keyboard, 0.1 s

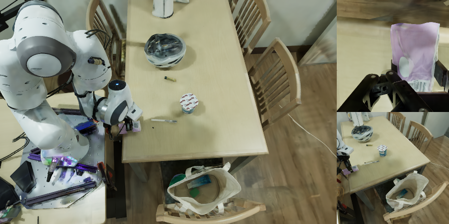R -198 1065 451, 1 99 -10, -16 10 98, 54. Camera 1111, 0 89 45, 100 0 0

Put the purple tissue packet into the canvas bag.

> d10 r6 s8 q1 x40
